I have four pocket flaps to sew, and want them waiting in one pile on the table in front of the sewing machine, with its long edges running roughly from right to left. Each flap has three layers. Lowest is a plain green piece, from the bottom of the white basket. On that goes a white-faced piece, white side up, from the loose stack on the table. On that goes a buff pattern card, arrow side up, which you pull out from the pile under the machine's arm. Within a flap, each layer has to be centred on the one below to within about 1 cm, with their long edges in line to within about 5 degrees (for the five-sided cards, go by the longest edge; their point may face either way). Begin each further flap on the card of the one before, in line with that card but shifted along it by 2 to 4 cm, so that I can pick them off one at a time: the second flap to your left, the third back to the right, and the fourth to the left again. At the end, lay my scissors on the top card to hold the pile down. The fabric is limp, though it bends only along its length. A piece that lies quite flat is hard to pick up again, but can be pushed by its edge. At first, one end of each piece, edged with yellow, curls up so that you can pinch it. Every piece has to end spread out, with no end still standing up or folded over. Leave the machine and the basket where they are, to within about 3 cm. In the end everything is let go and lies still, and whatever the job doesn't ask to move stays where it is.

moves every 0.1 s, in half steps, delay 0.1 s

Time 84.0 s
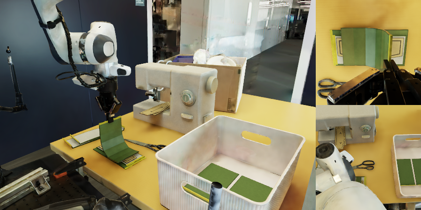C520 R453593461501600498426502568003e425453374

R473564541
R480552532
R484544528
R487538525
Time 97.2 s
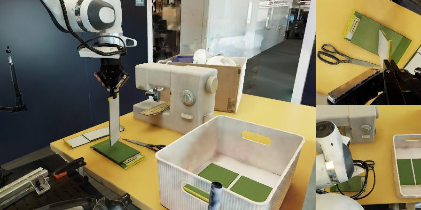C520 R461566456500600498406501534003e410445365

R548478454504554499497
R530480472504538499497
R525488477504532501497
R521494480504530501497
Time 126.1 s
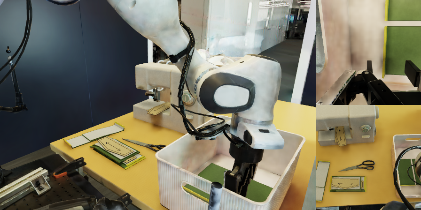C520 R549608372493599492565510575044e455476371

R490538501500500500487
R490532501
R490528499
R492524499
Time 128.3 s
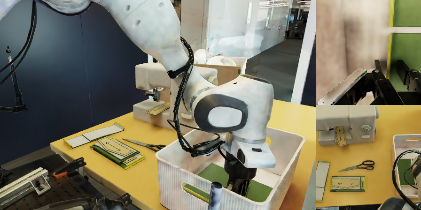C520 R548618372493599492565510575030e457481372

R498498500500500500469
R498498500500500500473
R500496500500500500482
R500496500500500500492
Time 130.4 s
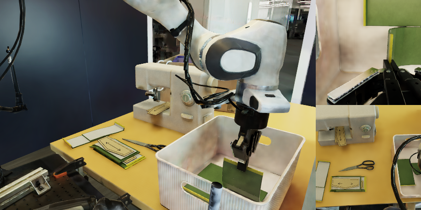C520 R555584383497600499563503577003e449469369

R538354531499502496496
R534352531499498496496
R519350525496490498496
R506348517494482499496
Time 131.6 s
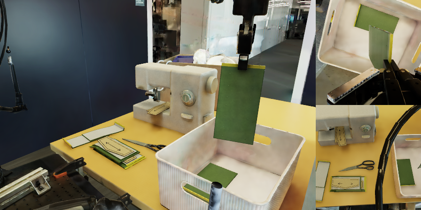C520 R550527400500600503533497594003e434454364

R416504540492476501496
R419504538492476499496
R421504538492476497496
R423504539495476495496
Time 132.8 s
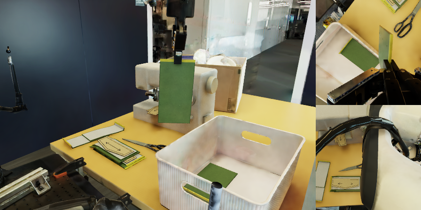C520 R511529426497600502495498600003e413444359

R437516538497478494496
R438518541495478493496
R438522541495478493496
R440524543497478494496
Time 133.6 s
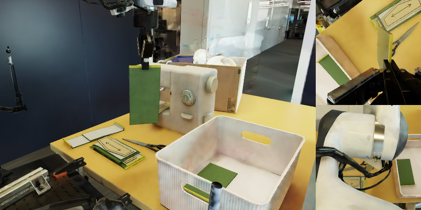C520 R487537441497600501471498596003e406442358

R446530544499478494496
R446528544499478494496
R448528546499478494496
R446528548499478494496
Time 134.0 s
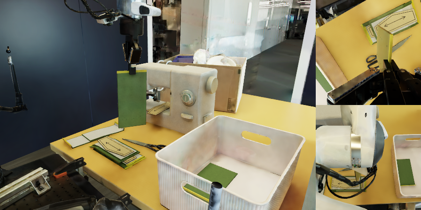C520 R475542449497600501459498591003e404442359

R445528550499478494496
R447528550499478494496
R449530552499478494496
R451532554499478494496
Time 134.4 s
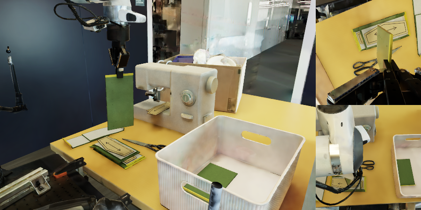C520 R463547456498600500449498586003e402442360

R453534556499478494496
R452538560499476494496
R452540562499476496496
R453540565499476496496
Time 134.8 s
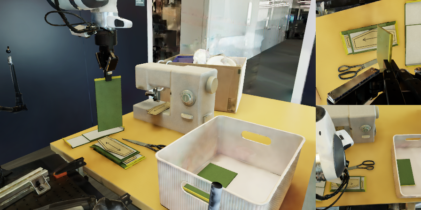C520 R452551463498600500438498579003e401443363

R458544563499478496496
R466544558499482496496
R475542553501484496496
R484538548501486496496
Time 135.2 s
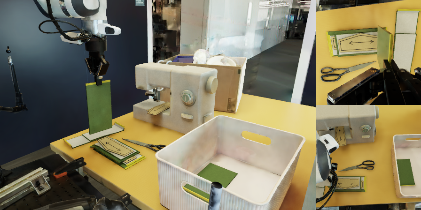C520 R442557469498600500430498572003e402444367

R495528540501490494496
R504528531499494494496
R511528526
R515528524
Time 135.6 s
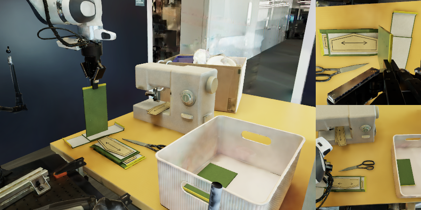C520 R439561472498600500427499568003e403445370

R515528522
R515526522
R514526520
R514526520501500496496
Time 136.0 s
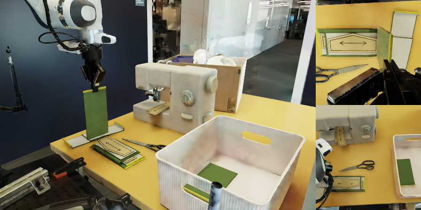C520 R439564472498600500426499568003e404445371

R514522520
R514516518
R514510518
R516506518
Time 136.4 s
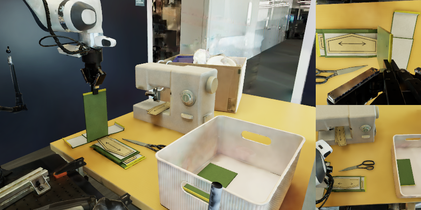C520 R439566472498600500426499567003e404446372

R516506518
R516506518
R514506516
R510504515
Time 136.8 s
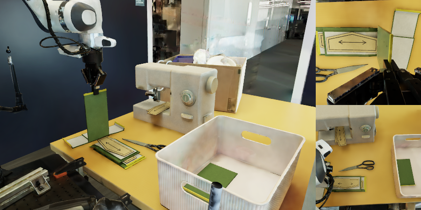C520 R439567473499600500425499567003e405446373

R508500513
R505500509
R504498502
hold
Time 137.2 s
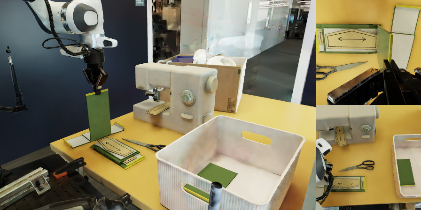C520 R441567475500600500426500567003e405447374

R499498496
R499498496
R497498496
R499498494
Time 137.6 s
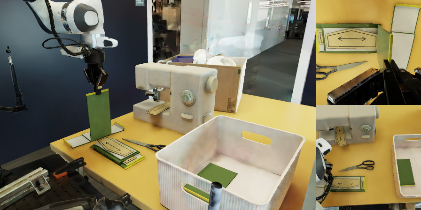C520 R441567475500600500426500568003e405447375

R499498494
R499498494
R499498494
R499498496
R499498496
R499498496
R498498498
hold
R503502494
R505506491
R507508489
R510510487
R510510487
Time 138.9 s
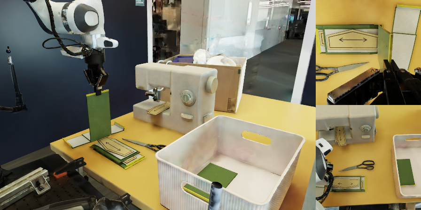C520 R441568474500600499427500568003e406447375

R509508489
R509508489
R509508489
R511508489
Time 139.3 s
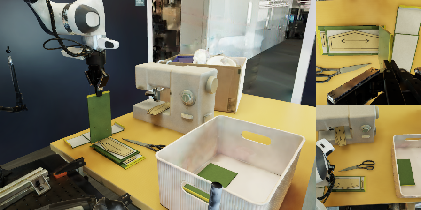C520 R442569473500600499427501569003e406447375

R511508489
R513510490
R516512488
R518516484
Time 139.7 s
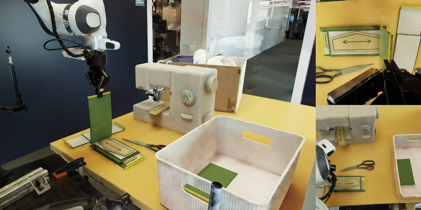C520 R443569472500600498428501569003e406447375

R522518483504494499496
R527522479504494499496
R531526476504494499496
R540534469506494501496
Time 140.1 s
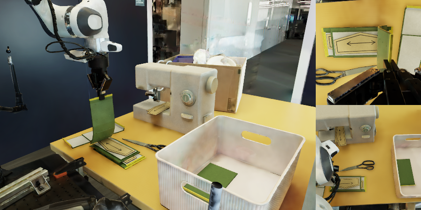C520 R446572469500600497428502569003e407447374

R547542462506494501496
R554554456506496501496
R554566454506496501496
R549568460506496501496
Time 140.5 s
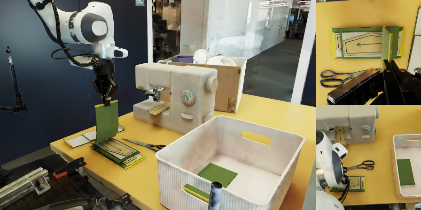C520 R453577462500600498428502569003e409447374

R549576464504494501496
R549580466504494501496
R546576468504494501496
R546578470504494501496
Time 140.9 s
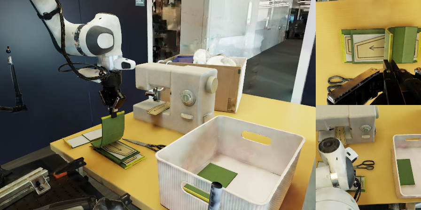C520 R460587455500600498428501569003e412449376

R544572473504494499496
R539566477504496499496
R533558482504496499496
R526546489506494501496
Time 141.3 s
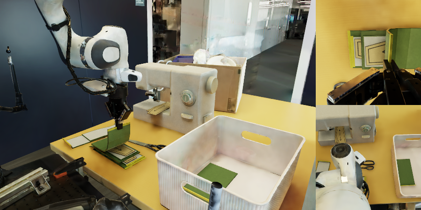C520 R465595450500600498428502569003e417451379

R523538491506494501496
R521534493506494499496
R519530494504496499496
R515530496504496499496
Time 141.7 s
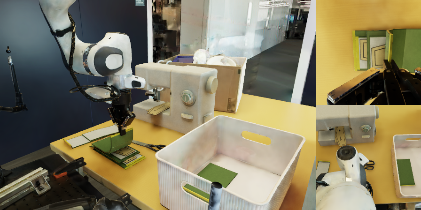C520 R467599449500600498428501569003e419453380

R515530496504496501496
R517530494504496501496
R519530494504496501496
R517524496504496499496
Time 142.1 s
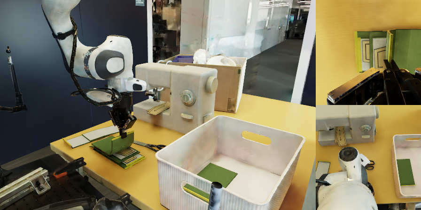C520 R468601447500600498428501569003e420454381

R512520500504496499496
R510516503506494499496
R510514503506494499496
R508514503504496499496
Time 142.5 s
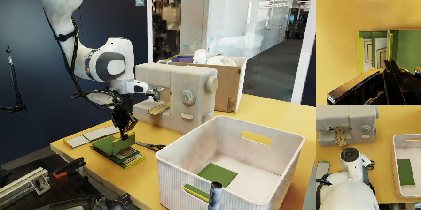C520 R469602447500600498428501569003e421454381

R508514501
R506514501
R504510501
R502506500
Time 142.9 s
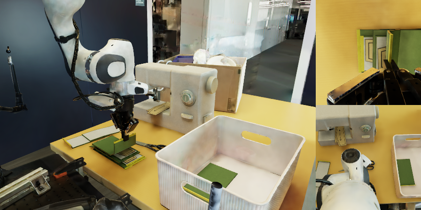C520 R470604447500600499427501568003e422455382

hold
R498498504
R496496503
R498496502
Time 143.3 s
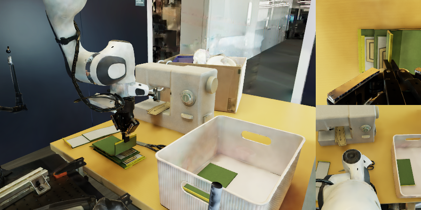C520 R470604447501600500426501568003e422455382

R498496502
hold
hold
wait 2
R502494498500500502540
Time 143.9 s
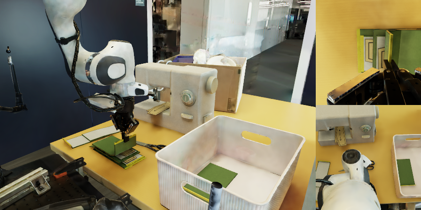C520 R470604447500600500426501568003e422455382

R504490497500500502540
R516468484500500502540
R528446473500500500540
R514446500500484502532
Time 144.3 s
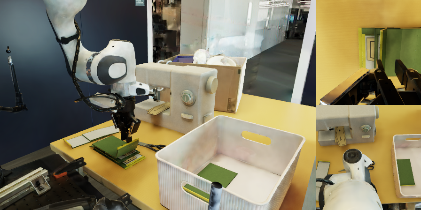C520 R472602446501600500427500568034e422455381

R494452531498470502523
R474466561498458504513
R466476578498452504500
R469488583496450501500
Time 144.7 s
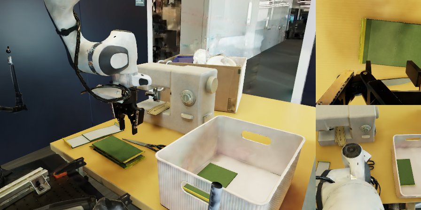C520 R471595453501600502416499555056e421453379

R475496584496448501500
R479508586496448501500
R483516587494448501500
R485524589494448501500
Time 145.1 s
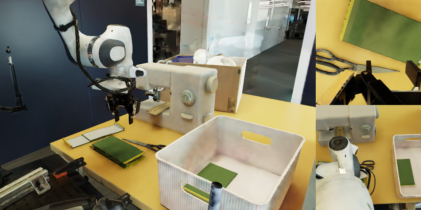C520 R466592465500600502405499531056e421455383

R485528589494448499500
R482530591494448499500
R482532591494448499500
R482530592494448501500
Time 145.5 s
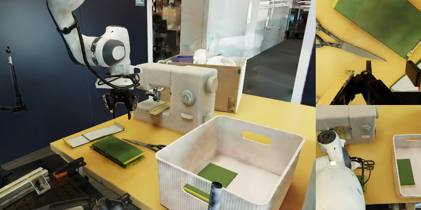C520 R462594478500600502400500506056e423460389

R482530592496448501500
R484532593496448499500
R484532593496448499500
R482534592494448499500
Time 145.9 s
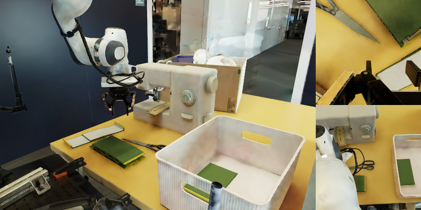C520 R459596490500600502402500480056e425466395

R482534592494448499500
R482534594494448499500
R484536593494450499500
R491532569496464499500
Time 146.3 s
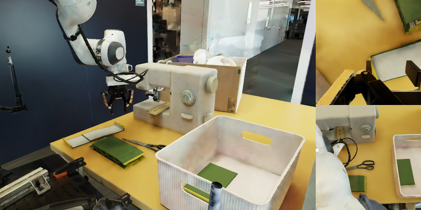C520 R455598503499600502410500456056e427474401

R492532563496468499500
R493532556496468498500
R493530554494468497500
R492528543494476497500
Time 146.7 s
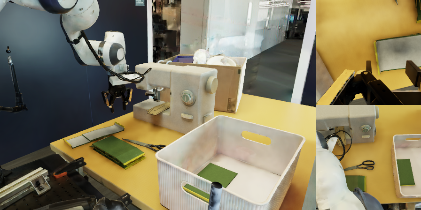C520 R453600511499600502418500443056e428481406

R494534533494482499500
R497538524496486499500
R498540516496488498500
R498540512496490498500
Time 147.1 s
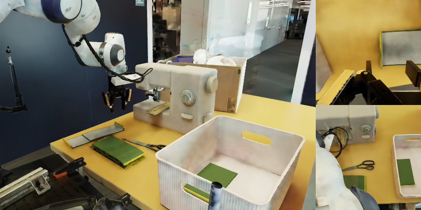C520 R453602515499600502422500437056e428485409

R498538512496492498500
R496538514496492498500
R496536516496492498500
R497532512496492498500
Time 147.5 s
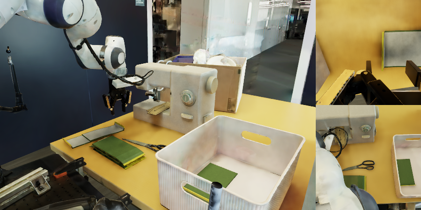C520 R452605516499600502424500435056e428488410

R497528510496494498500
R499522506496496498500
R499520504496496498500
R500518502496496498500
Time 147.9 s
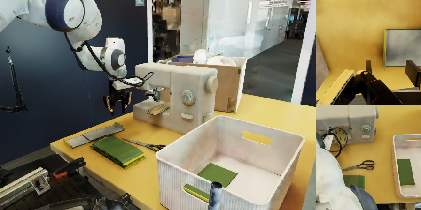C520 R452606517499600502424500435056e428489411

R498518502496496498500
R498518500496496498500
R500512500
R502506500
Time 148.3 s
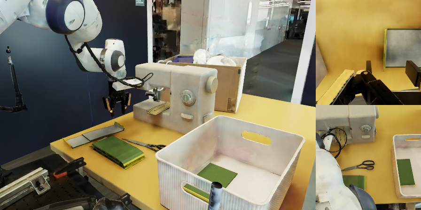C520 R451608517499600501425500433056e428491412

R504500499
R504498499
R502496498
hold
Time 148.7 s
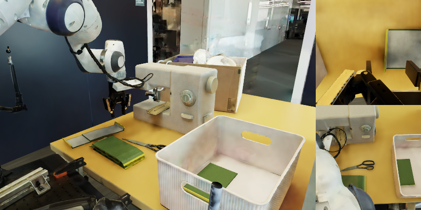C520 R452608518500600500426500433056e428492412

hold
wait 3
R501518492498500500475
R503532488498502500475
R503534488500502500478
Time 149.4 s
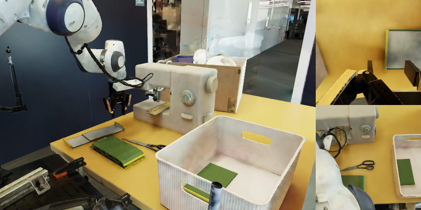C520 R452609517500600499426500433043e428492412

R501540490500500500488
R501538494
R500536498
R500532502
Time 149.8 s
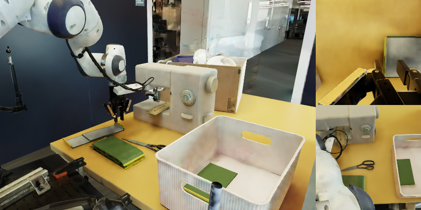C520 R453614515500600497426498433030e428494413

R499530504
R499528506
R499526506
R501526508506500501500
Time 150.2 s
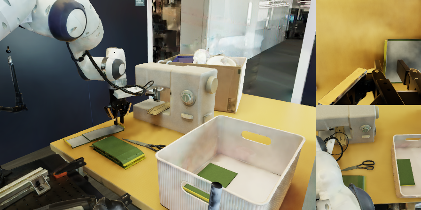C520 R453617514500600497426498433030e428495413

R501522508506500501500
R501516508506500501500
R501512510
R501508510
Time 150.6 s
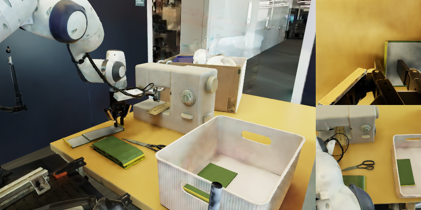C520 R453619514500600497426498433030e429496414

R501506510
R501506510
R501506508
R501506504
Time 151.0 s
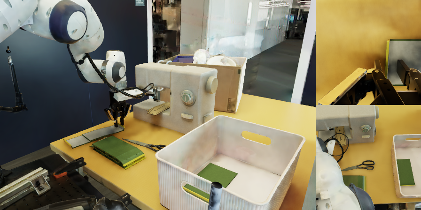C520 R453620515500600499426499433030e429497414

R502504500
hold
hold
hold
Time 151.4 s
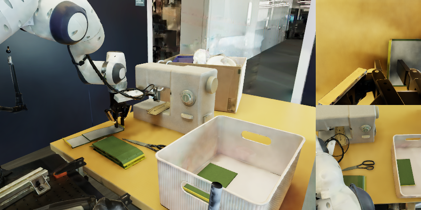C520 R453620515500600500426499433030e429497414

hold
R496498499
R496498499
R496498499
R496498499
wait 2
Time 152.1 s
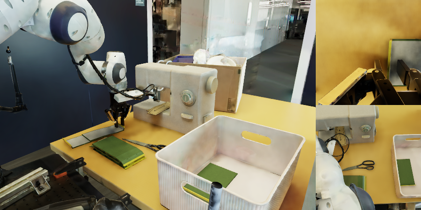C520 R453620515499600500426499433030e429497414

hold
hold
R500500498500502500469
R500500498500502500469
R498500498500502500473
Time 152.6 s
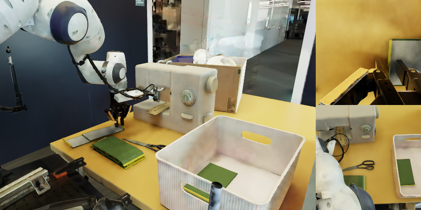C520 R453620515499600500426499433017e429497414

R498500498500502500483
R498500500500502500493
hold
hold
